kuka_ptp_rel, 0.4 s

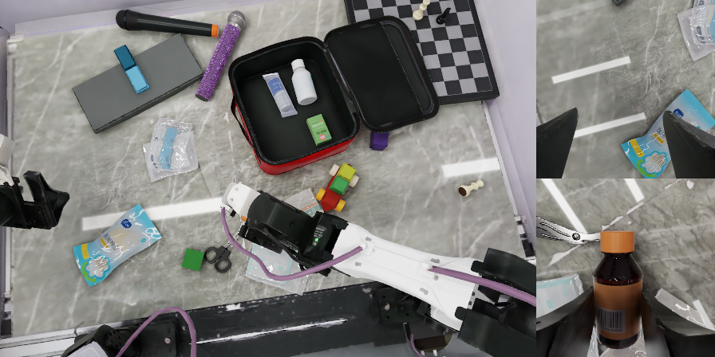R joints 55 97 47 -5 -2 -2, 203 -5 29, 30 48 -82, 85 -52 0, 44. L joints 24 74 55 -35 26 31, 308 389 162, 66 -18 -73, -26 -97 1, 85. Camera 146 -5 767, 20 -2 -98, -14 -99 -1

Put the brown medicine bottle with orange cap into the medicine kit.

R: PTP_REL {A1 0.02, A2 -0.11, A3 0.01, A4 0.00, A5 -0.05, A6 -0.07}
R: GRIP(34.4)
